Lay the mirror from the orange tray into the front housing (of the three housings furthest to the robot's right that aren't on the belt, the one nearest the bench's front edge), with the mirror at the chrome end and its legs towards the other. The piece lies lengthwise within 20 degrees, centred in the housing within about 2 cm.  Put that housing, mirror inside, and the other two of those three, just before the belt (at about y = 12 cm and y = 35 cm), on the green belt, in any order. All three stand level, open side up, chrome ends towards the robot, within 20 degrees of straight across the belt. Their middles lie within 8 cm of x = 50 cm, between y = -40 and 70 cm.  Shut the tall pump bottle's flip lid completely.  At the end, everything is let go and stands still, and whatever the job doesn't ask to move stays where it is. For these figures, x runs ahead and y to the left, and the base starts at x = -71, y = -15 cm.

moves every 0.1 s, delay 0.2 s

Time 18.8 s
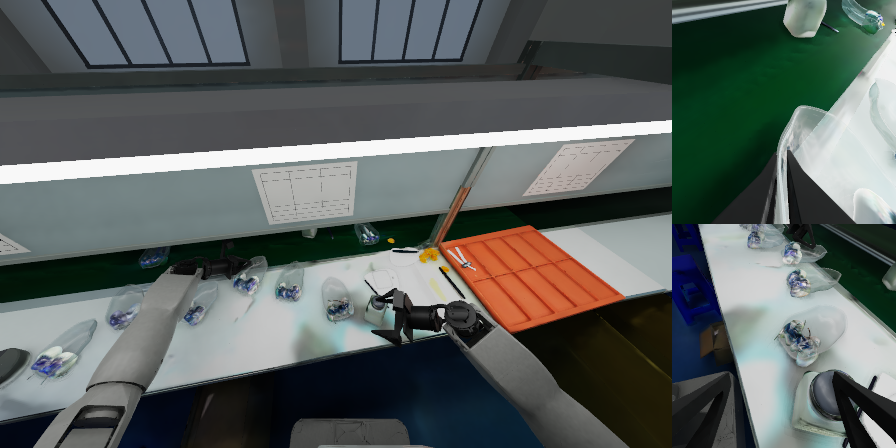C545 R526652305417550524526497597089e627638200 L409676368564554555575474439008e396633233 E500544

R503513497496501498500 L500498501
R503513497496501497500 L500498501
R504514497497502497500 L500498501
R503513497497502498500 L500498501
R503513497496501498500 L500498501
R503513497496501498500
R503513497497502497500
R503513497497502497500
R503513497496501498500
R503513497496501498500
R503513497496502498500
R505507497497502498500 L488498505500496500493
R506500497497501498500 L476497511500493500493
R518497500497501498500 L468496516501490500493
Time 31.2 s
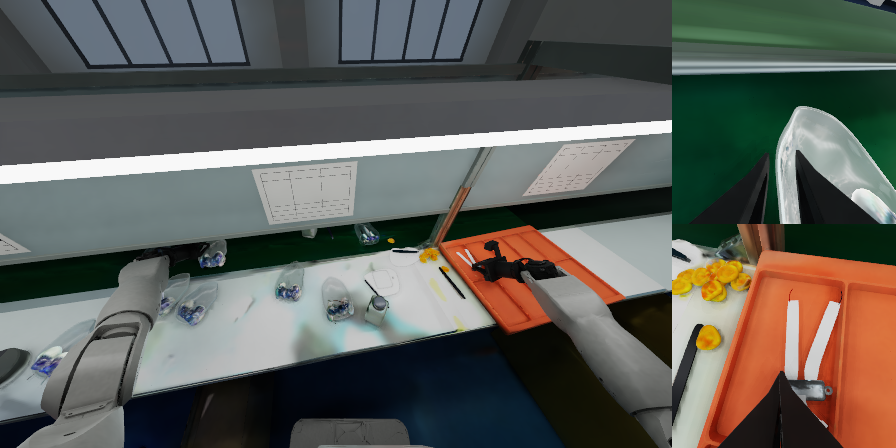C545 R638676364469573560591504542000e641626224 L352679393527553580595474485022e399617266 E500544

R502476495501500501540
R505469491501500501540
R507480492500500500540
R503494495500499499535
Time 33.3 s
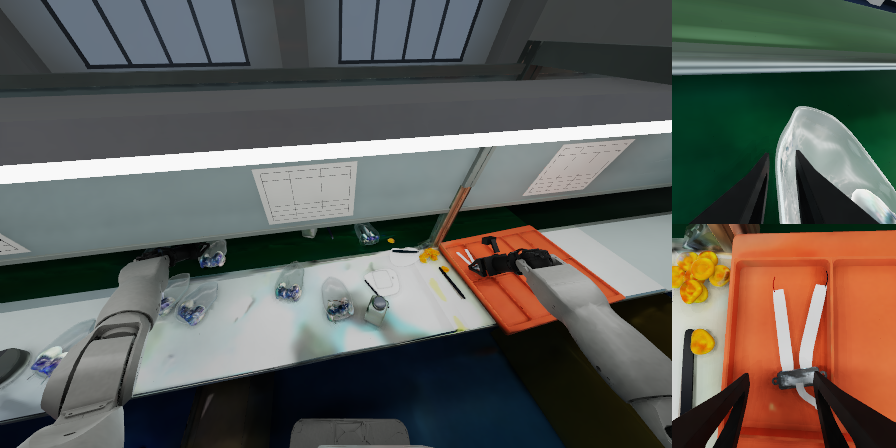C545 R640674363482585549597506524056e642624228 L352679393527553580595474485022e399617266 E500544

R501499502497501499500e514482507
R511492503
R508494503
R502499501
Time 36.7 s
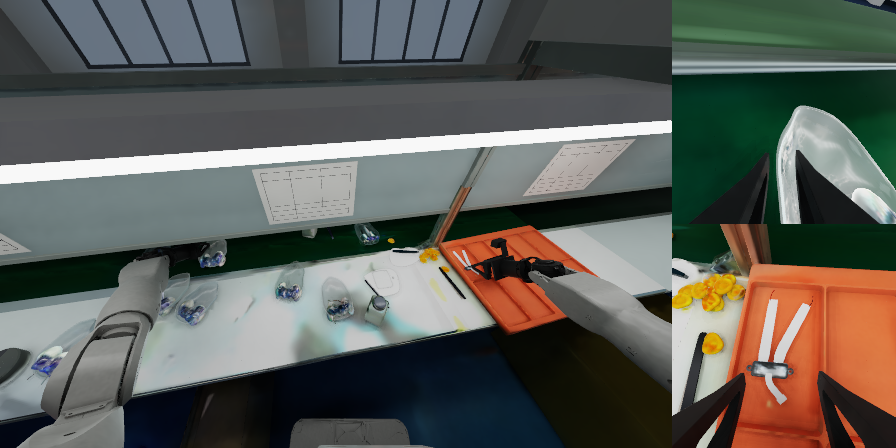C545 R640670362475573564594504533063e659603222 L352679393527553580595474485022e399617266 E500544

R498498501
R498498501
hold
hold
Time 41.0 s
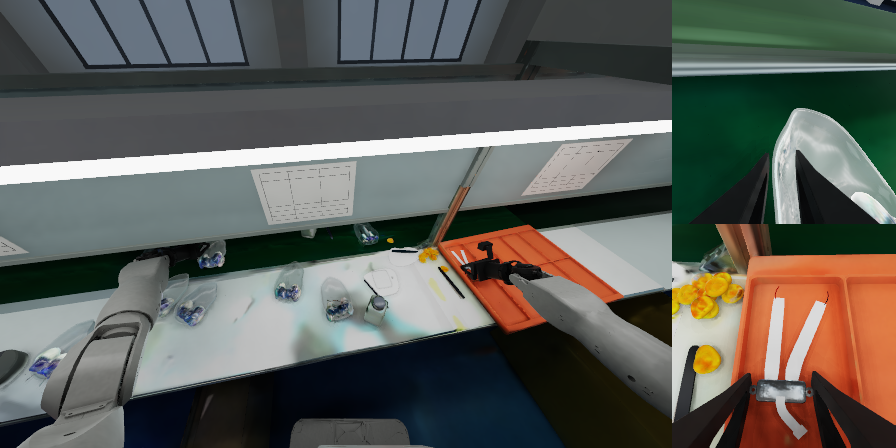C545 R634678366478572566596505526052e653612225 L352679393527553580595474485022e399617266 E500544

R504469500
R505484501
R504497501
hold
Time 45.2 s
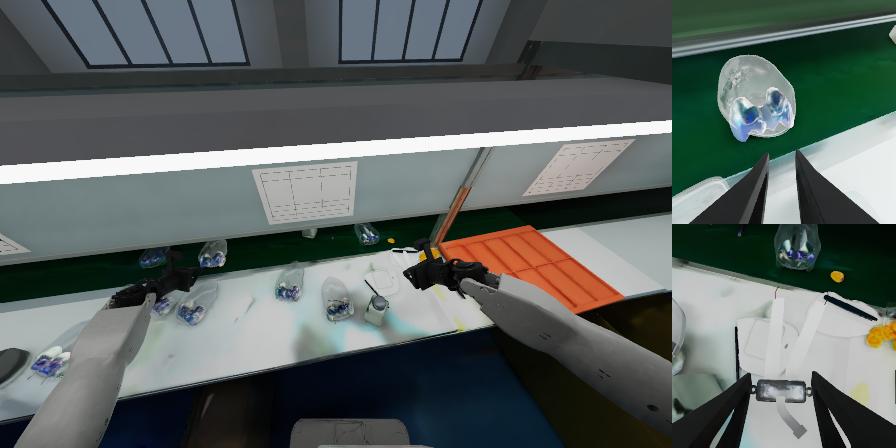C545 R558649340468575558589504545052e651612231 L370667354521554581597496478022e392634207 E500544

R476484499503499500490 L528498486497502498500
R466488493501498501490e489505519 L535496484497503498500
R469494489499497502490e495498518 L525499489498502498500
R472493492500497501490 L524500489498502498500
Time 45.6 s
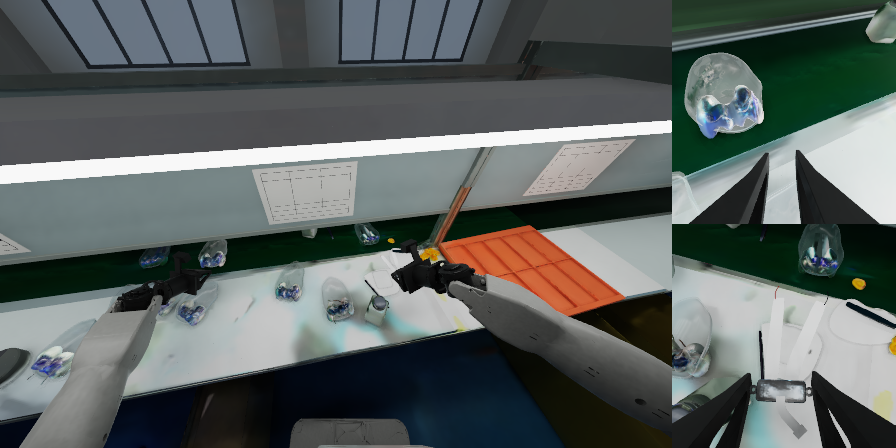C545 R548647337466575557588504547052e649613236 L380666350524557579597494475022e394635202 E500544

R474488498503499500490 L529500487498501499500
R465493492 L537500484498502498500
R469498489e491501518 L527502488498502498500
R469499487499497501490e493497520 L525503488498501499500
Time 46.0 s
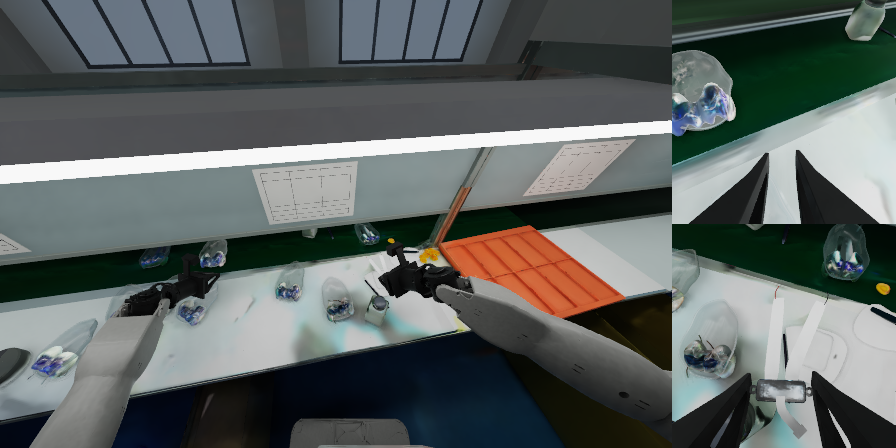C545 R537645333465575556587504550052e645615242 L391664346527558577596492472022e396636197 E500544

R473495492 L528502487498501499500
R470489497504499500490 L536501485498502498500
R471495492501498503490e488503515 L526503489498502498500e501499490
R470502486499497502490e489501516 L525504489498502499500e500498490
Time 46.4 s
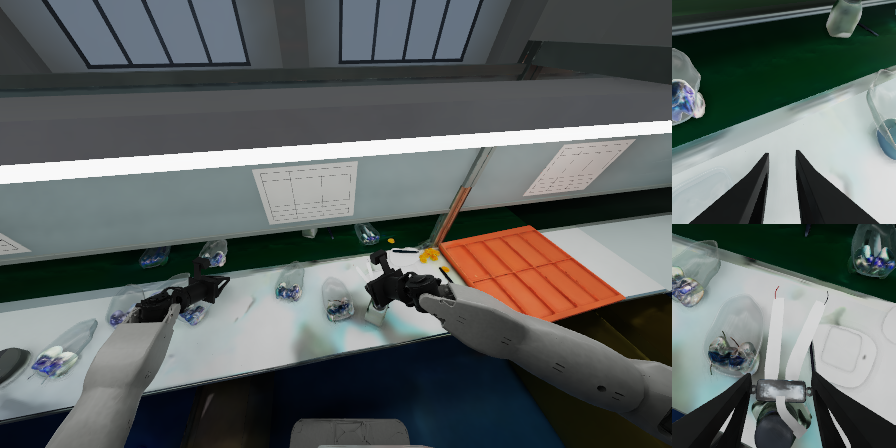C545 R526646328464576554586504552052e640618247 L402664341530559575595490470022e399637193 E500544

R473502489 L528501487498502500500
R469496493502499500490 L532501485497502500500
R471498491501498502490 L526500489498502498500
R478509490500498501490e492500511 L525503489
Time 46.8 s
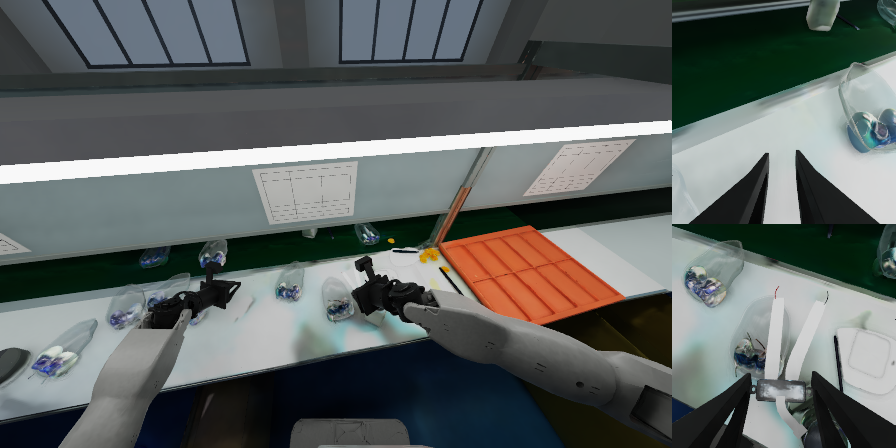C545 R515648323462576553584505554052e635620252 L413665337533560573594488468022e401638189 E500544

R484516492500499500490e495498510 L528501487498501499500e500497490
R486517496501499500490 L533503485497502499500e498496490
R490508501 L527502487497503499500
R492510497 L516500492
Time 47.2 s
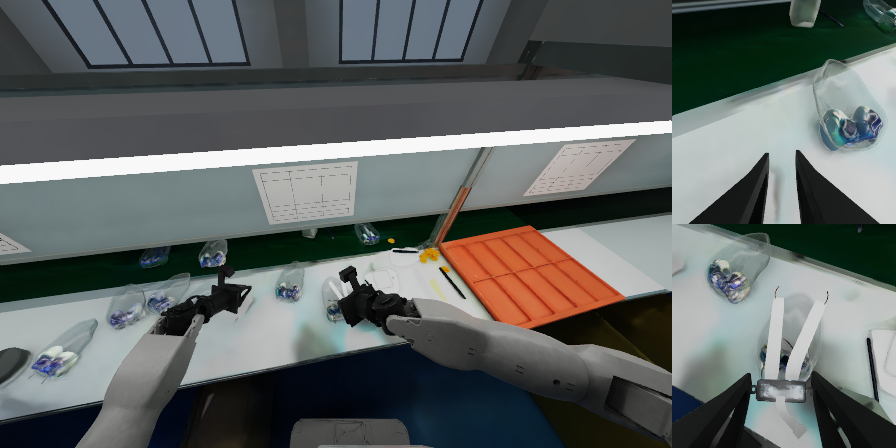C545 R506652318460576551582505557052e629623256 L424665333535561571593485467022e403639186 E500544

R496513496499499500490 L514499493499501500500
R498514496e501497502 L517500492e494495496
R498510498e502496503 L516503492e492494496
R498506500 L511502493498501499500
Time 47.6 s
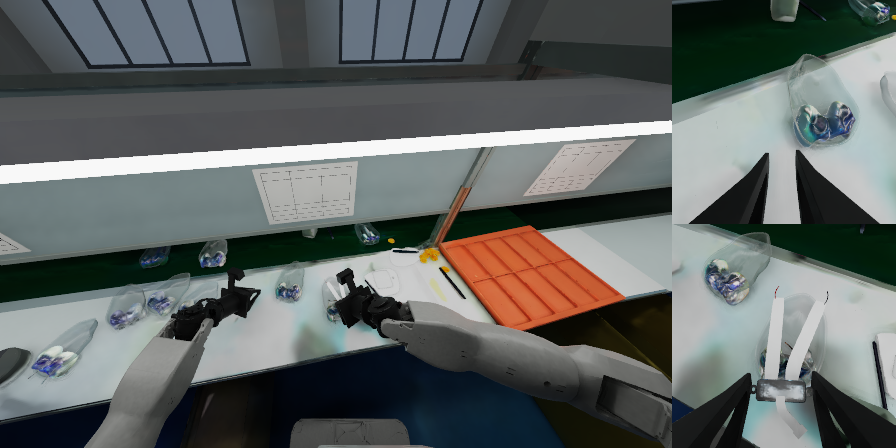C545 R504656317460576551582505557052e628624256 L432665330537562569592485465022e403638184 E500544

R500502504 L506499496
R500502504 L506499497
R499504501 L507500497e490493500
R499504500 L508501496e487491500
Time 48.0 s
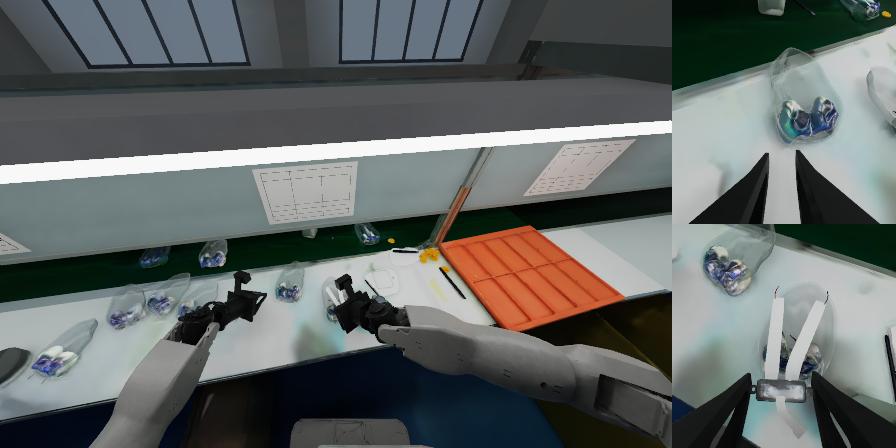C545 R503660316459576550582506557052e628624256 L436666328538563568592483464022e401637183 E500544

R499505500501499501490 L508501494
R499503500 L501499498
R500502500
Le493495501
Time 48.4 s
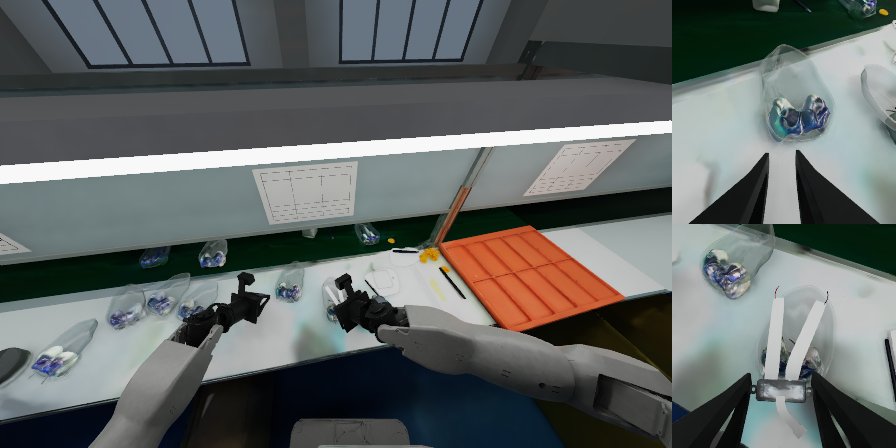C545 R502661317458575551581506558052e628624256 L439666327539563567592482464022e399635183 E500544

Le493495501
hold
hold
hold
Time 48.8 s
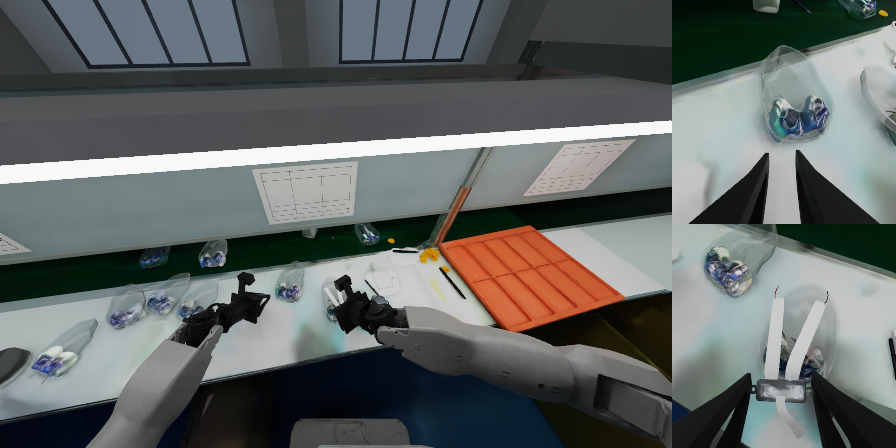C545 R502661316458575551581506558052e628624256 L439666326538563567592482464022e398634183 E500544

hold
R499504504497500498490
R499509508493500497490
R499516512490500495490
R496514518489500495490
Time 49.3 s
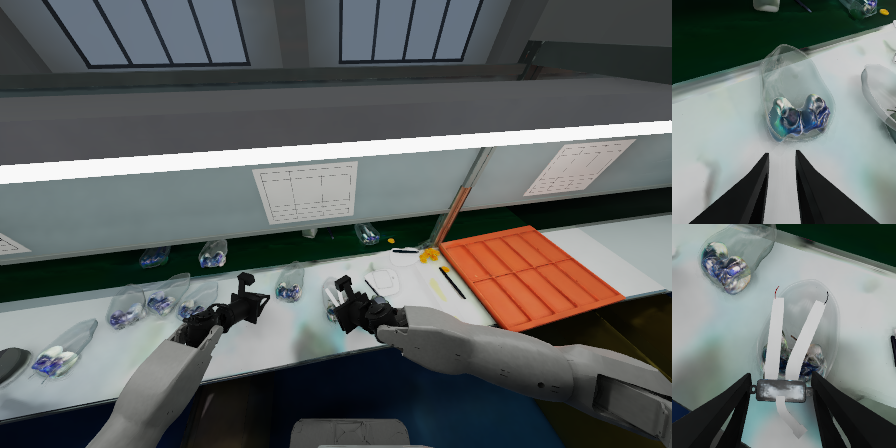C545 R503663316459578548581507558052e627624257 L439666326538563567592483464022e398634183 E500544

R496514516493500496490e489490524
R498512512497500498490e496487521
R500506509
R502503508
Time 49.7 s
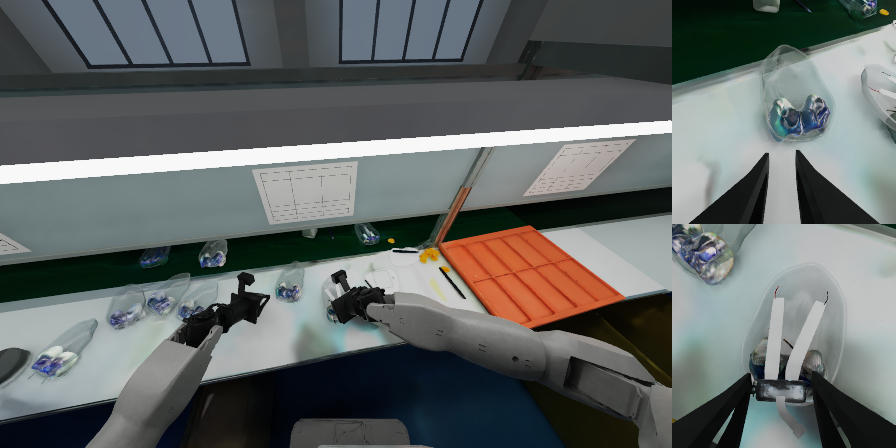C545 R501670321464585538582510557052e623624262 L439666326538563567592483464022e397634183 E500544

R501504505
R498503504e501489513
R498502504e501486515
R498498507
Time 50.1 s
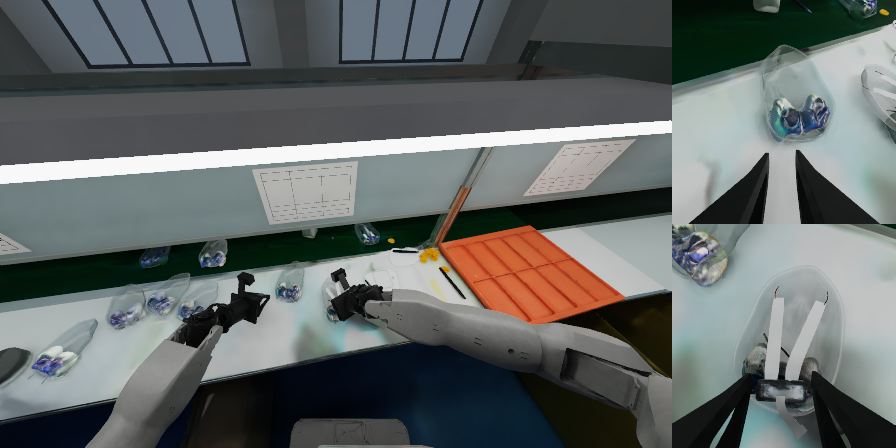C545 R501672323464585538582509557052e622621266 L439666326538563567592483464022e397634183 E500544

R500497507
hold
R500500500500499500514
R500500499500499500507
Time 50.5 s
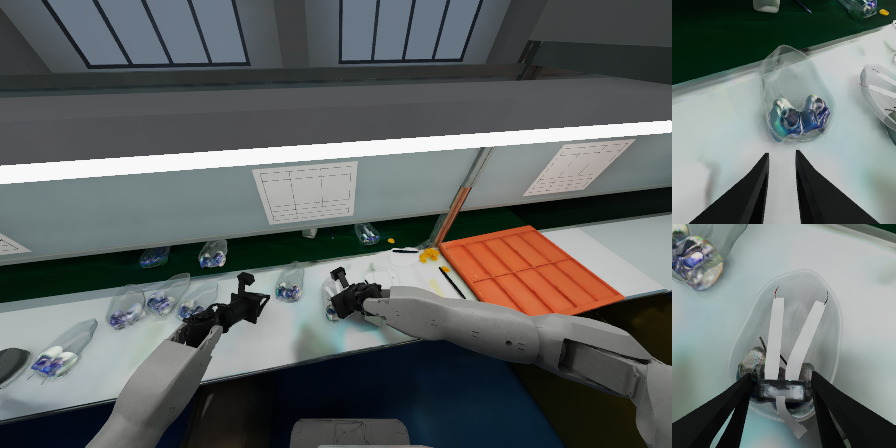C545 R501672326464585538582509556052e623618269 L439666326538563567592483464022e397634183 E500544

hold
hold
hold
hold
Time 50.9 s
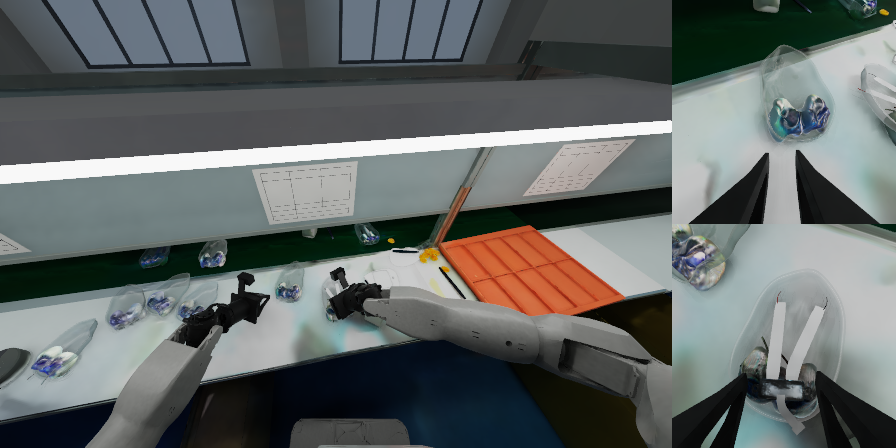C545 R501672325464585538582510557059e623618269 L439666326538563567592483464022e397634183 E500544

R500494499
R500488498502500501500
R499477491504500502500
R499469485506501504500e512490500
R500478489503501503500e509491501
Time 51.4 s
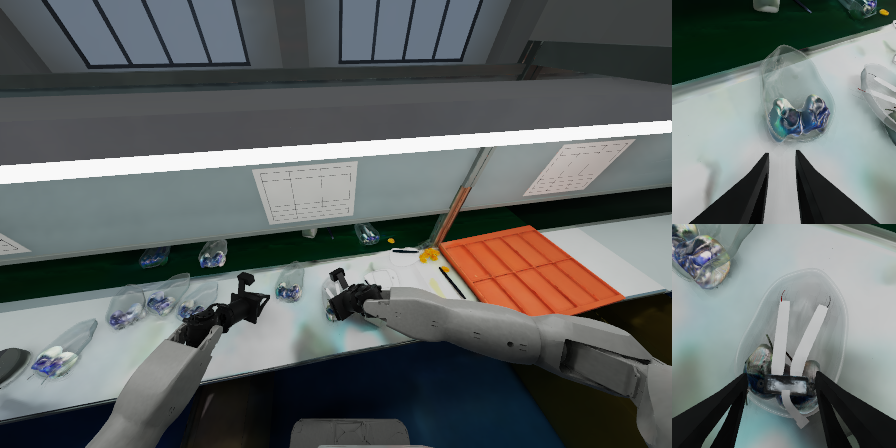C545 R500670323463585538581509558059e623618269 L439666326538563567592483464022e397634183 E500544

R502490499
R503500504
R501501502
hold
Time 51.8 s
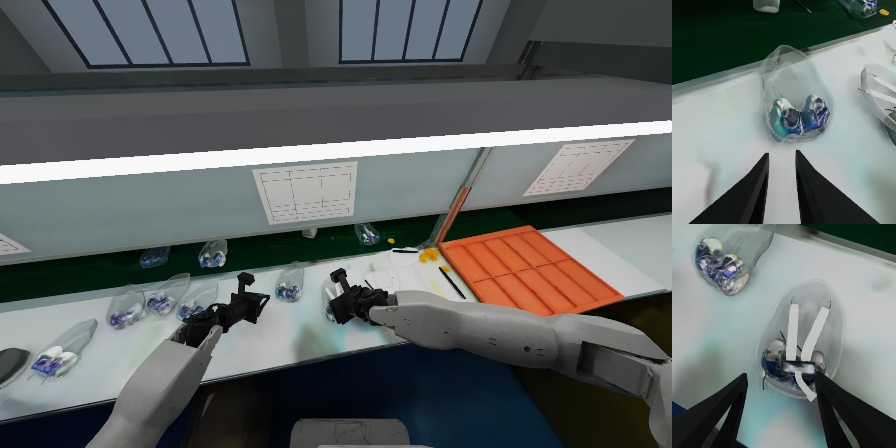C545 R500663320460582542581510557059e626616269 L439666326538563567592483464022e397634183 E500544

hold
R503494491502501500500 L500502512499500498500
R504488480504502501500 L500505524499499495500
R506485469505503502500 L499505536500497493500
R511488465505504502500 L498504540500496493500e504510535
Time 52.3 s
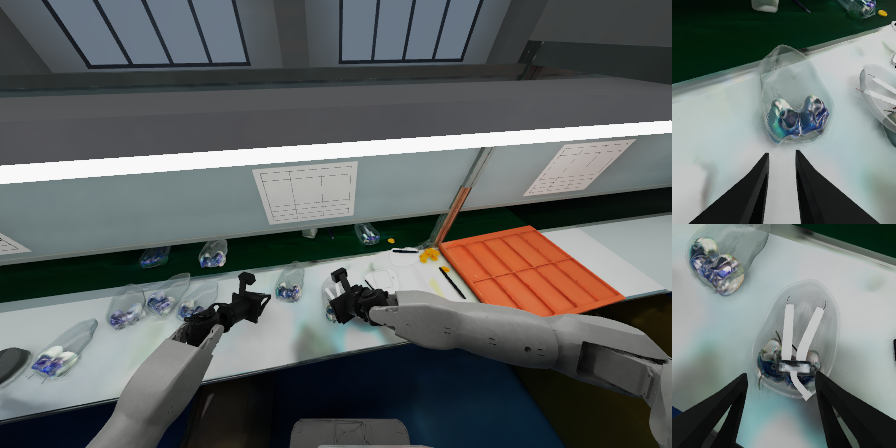C545 R501663320462582543582508557059e626616269 L440666327539563567592482464022e397634184 E500544

R512492467504503502500 L503505533499497493500e501506532
R517493470504503502500 L502504532499498494500
R523493473505505501500e517513442 L495503536500497495500
R524494473504505501500e510528425 L497501533500497495500
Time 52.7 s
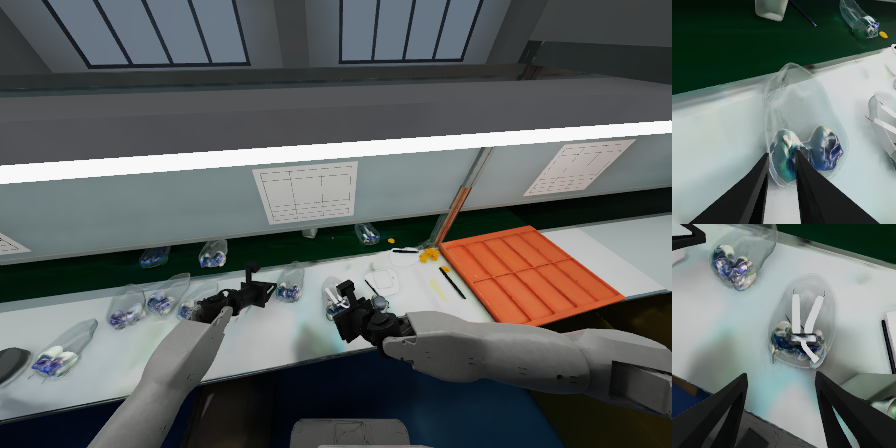C545 R504656308461576552584506554059e632616261 L442670340544560567590470468022e400638197 E500544

R528496472505505501500e515526425 L506498528500498496500e505503526
R535500464506505502500e525518424 L512503526e503506526
R539502460505505501500e530507427 L511508522
R548503460506506501500e537494427 L505509517
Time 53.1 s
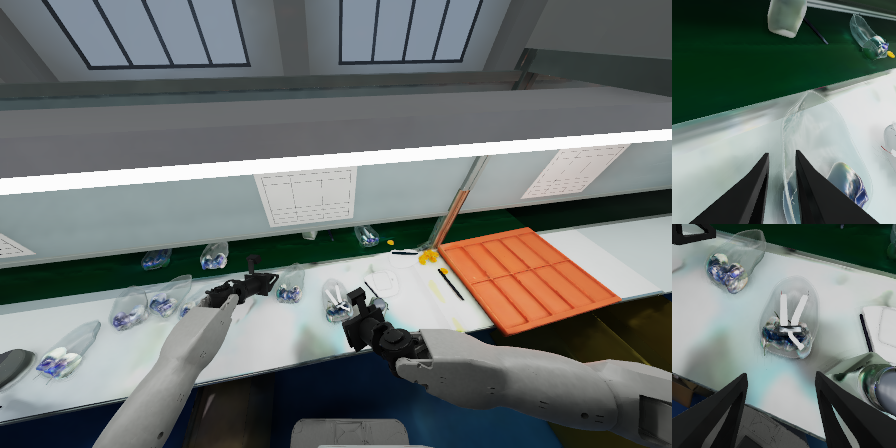C544 R512652307463572559587504550059e638618249 L444672354545558568589465470022e404637209 E500544

R551501461507506501500e541483430 L505510512
R547500464506506502500e539479438 L508512507
R544502465505505501500e537474444 L507510504e499501506
R539502468504504501500e532473452 L505507503e496500504
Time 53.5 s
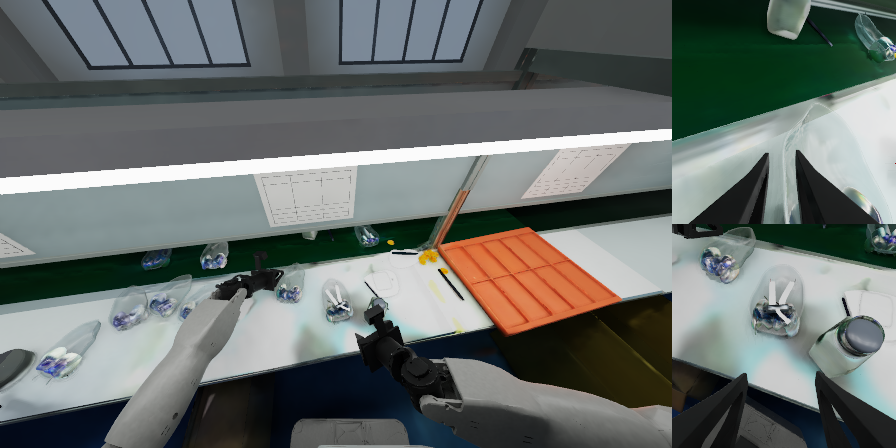C544 R522652299465568564589502546059e645618234 L446674359545558568589466471022e406638215 E500544

R532502473503503501500e526476462 L502504503
R524503479502502501500e519481471 L497502504
R515504486 L498503503
R506503493 L500503502
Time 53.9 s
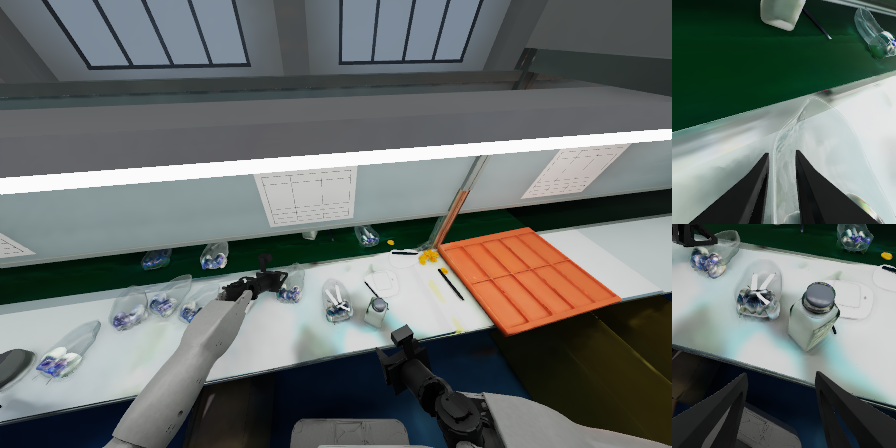C544 R535651290468563571591500541059e655610218 L450678359546558567589465470022e406638216 E500544

R499501497 L500503502
R498500500e497507492 L501502501
Re497507493 L501502501e496500502
R498503496 L501501501501500500477e496500502
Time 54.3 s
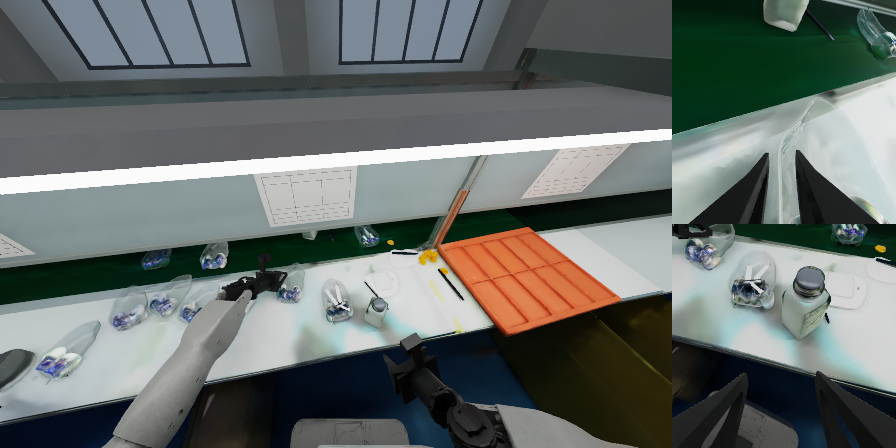C544 R539652287469563571591500540059e658605214 L449679360545558568589465471022e406638216 E500544

R498505493 L500501501500500500477
L498501501500500501490
R500499503 L499501501500500500495
L499500501500500500495
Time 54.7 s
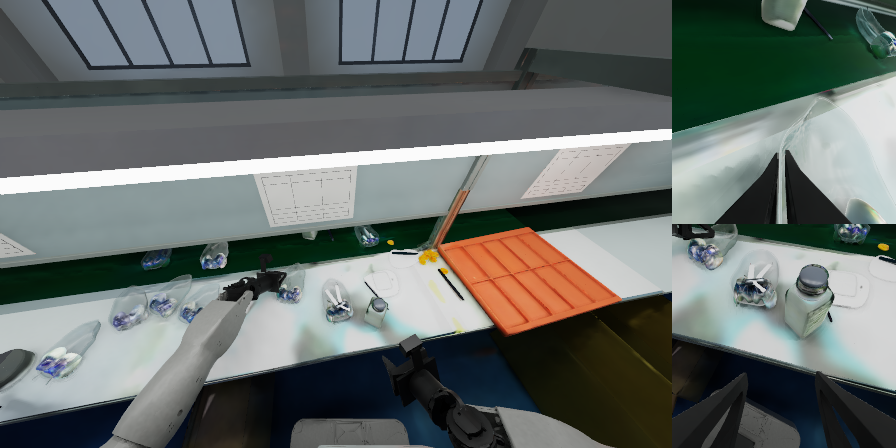C544 R539653285468563570591500541059e658606212 L450679360545558568589465470005e405638216 E500544

L500501501500500500495
L500497502
L499494502
L499494502
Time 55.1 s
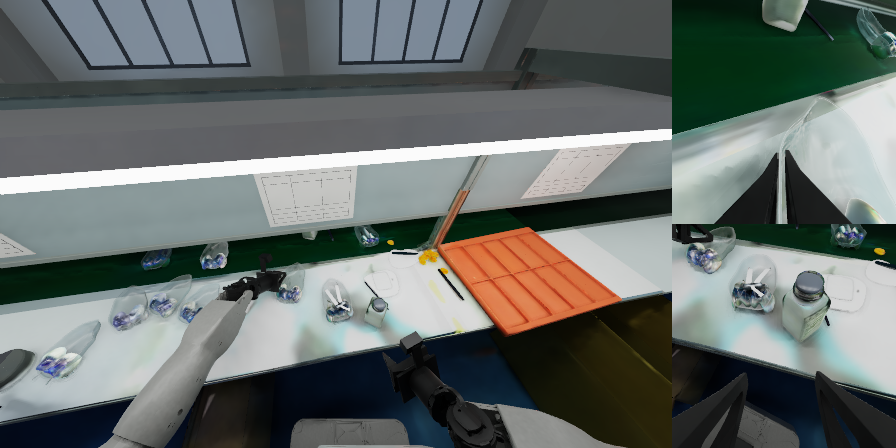C544 R539652287468562571591500540059e658606212 L449679360545558568589465471005e405637217 E500544

Re497507490 L498495504500499500495
Re496509487 L499495505
R500503497 L500494506500499500495
R499504496 L500495506
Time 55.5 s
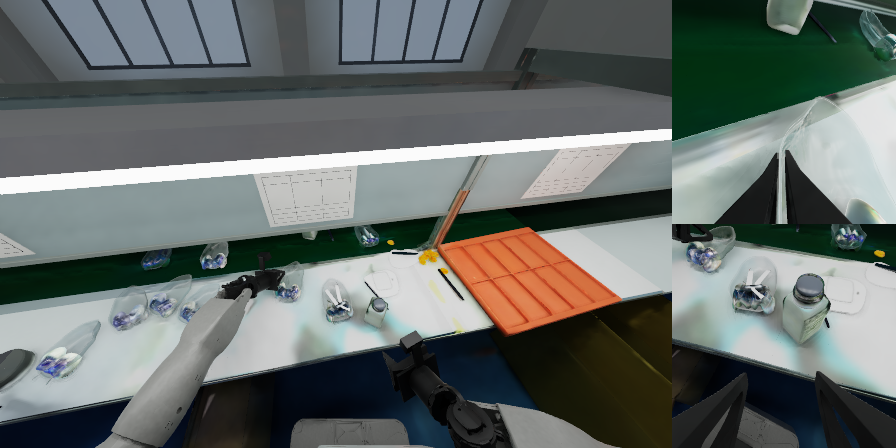C544 R539651287468562572591500541059e658607211 L448678361544558568590466471005e405637217 E500544

R501500502 L501497503e495499503
R502499504e498506493 L502499501e495499501
Re498505493
R500503497
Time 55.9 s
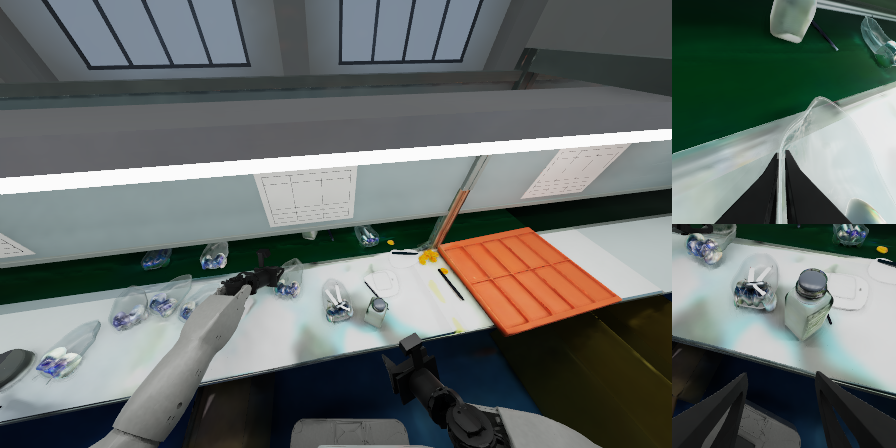C544 R538652286468563571591501541059e657608209 L447676363543558569590466473005e405637219 E500544

R499503497
hold
hold
hold
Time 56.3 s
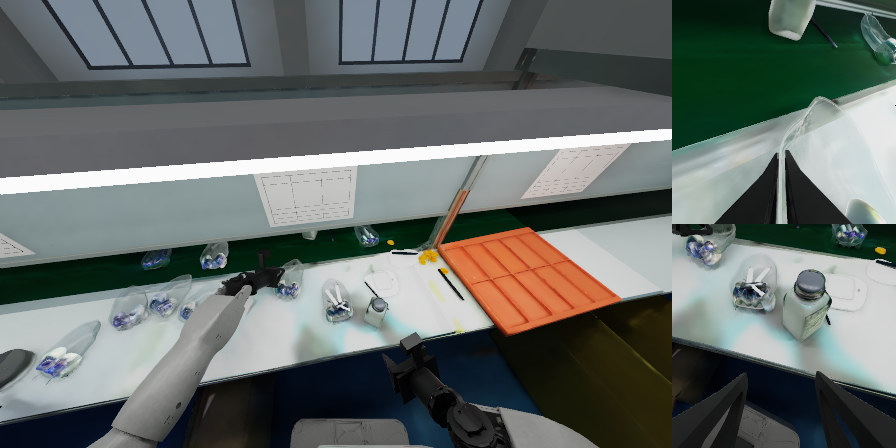C544 R539652286468562571591500540059e657608208 L448676363543559568590466472005e404637219 E500544

hold
hold
hold
L496499512501497499495
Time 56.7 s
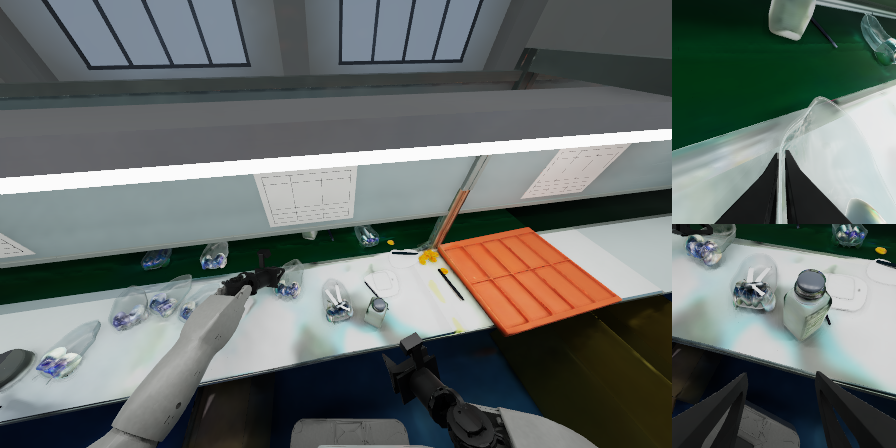C544 R539652286468562571591500541059e656608207 L448676363543559568590466472005e404637219 E500544

L492498524501494499495
L490497535501491499495
L491498538500491499495
L494499534500492499495
L493499534500492499495
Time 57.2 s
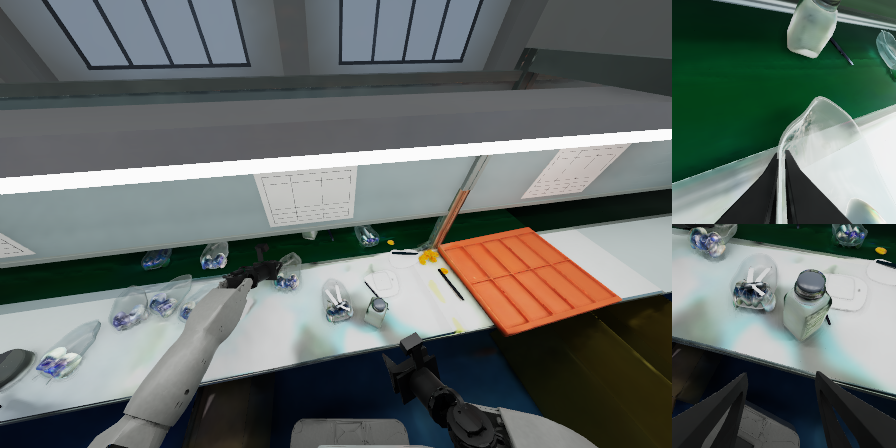C544 R539652286468562571591500541059e656608207 L444675370538558572592467478005e407638224 E500544

L492501535500491499495
L492501534500492499495
L493502535500493499495e514499530
L493505535501493499495
